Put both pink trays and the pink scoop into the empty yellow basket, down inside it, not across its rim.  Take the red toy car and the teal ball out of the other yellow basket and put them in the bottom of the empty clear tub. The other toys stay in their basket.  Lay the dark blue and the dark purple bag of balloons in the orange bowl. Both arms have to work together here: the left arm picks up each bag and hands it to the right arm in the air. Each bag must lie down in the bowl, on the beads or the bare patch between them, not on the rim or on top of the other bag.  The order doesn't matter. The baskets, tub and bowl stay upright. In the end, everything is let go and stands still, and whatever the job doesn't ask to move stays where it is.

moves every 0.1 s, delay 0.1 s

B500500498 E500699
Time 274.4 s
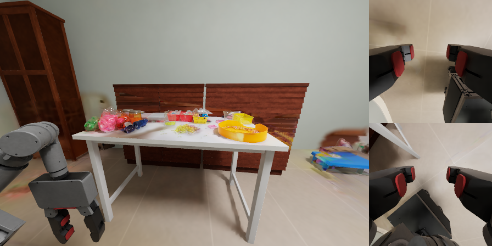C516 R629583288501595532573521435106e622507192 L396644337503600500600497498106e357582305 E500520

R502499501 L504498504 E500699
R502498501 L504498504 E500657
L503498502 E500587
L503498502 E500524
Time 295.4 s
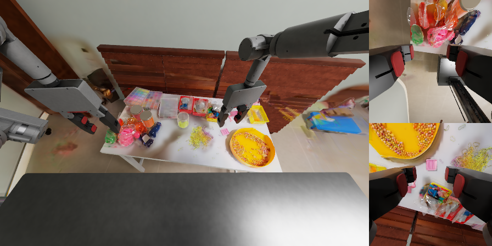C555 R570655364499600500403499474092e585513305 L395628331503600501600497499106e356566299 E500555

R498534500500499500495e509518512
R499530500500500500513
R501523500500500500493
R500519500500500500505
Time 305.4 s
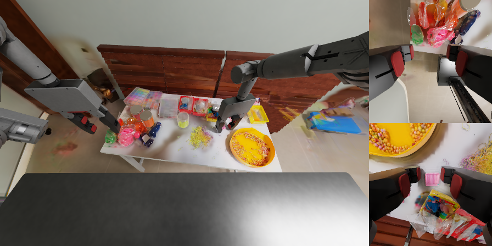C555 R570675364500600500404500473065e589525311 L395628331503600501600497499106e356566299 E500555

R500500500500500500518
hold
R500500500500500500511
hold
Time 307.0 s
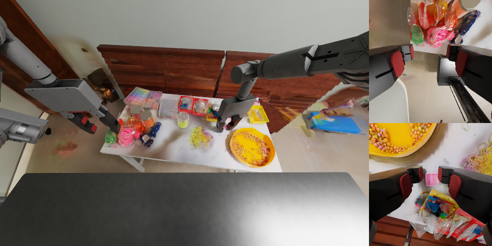C555 R570675364500600500404500472067e589525311 L395628331503600501600497499106e356566299 E500555

hold
hold
R500499500500500500520
hold
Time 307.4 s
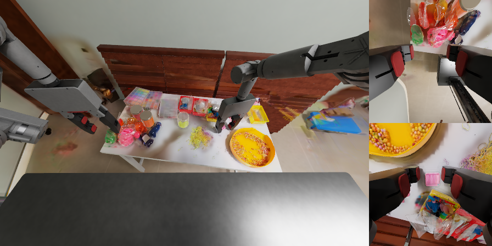C555 R570675364500600500404500472071e589525311 L395628331503600501600497499106e356566299 E500555

R500500500500500500508
R500500500500500500507
hold
R500499500500500500516
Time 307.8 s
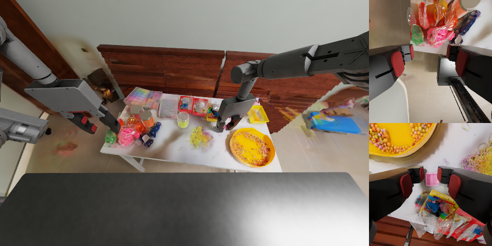C555 R570675364500600500404500472065e589525311 L395628331503600501600497499106e356566299 E500555

hold
R500500500500500500507
R500500500500500500510
hold
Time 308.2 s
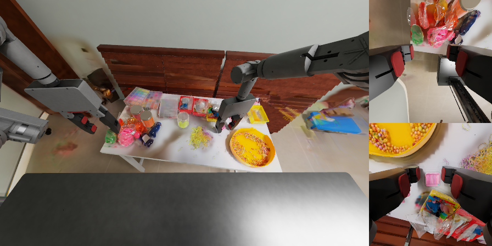C555 R570675364500600500404500472066e589525311 L395628331503600501600497499106e356566299 E500555

R500500500500500500515
hold
hold
R500499500500500500515
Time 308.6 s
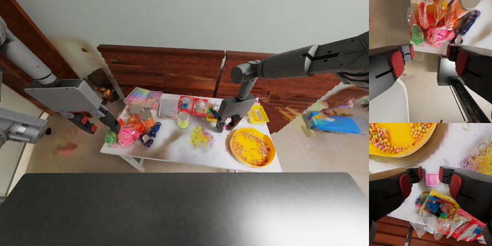C555 R570675364500600500404500472070e589525311 L395628331503600501600497499106e356566299 E500555

hold
R500500500500500500514
hold
hold
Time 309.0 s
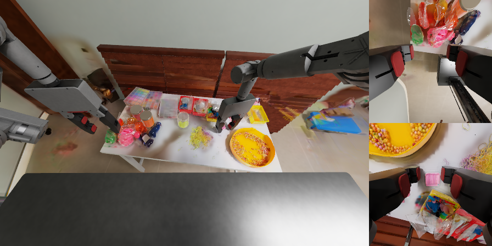C555 R570675364500600500404500472066e589525311 L395628331503600501600497499106e356566299 E500555

R500499500500500500518
hold
R500500500500500500508
hold
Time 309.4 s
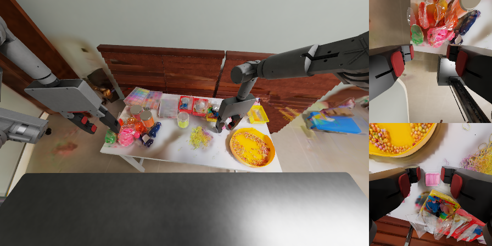C555 R570675364500600500404500472076e589525311 L395628331503600501600497499106e356566299 E500555

hold
R500500500500500500514
hold
R500499500500500500506
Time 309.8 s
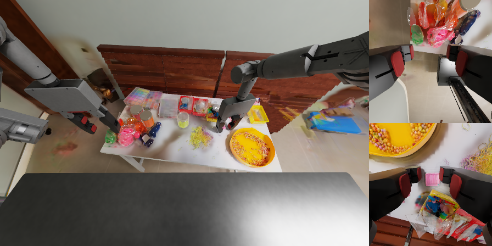C555 R570675364500600500404500472068e589525311 L395628331503600501600497499106e356566299 E500555

R500499500500500500510
hold
R500500500500500500514
hold
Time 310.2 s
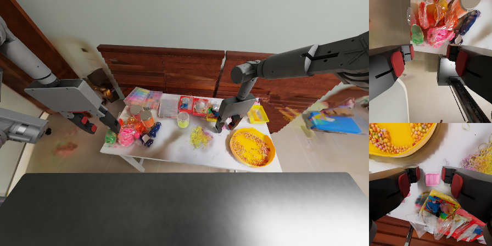C555 R570675364500600500404500472076e589525311 L395628331503600501600497499106e356566299 E500555

R500500500500500500505
R500500499500500500517
hold
R500499500500500500514
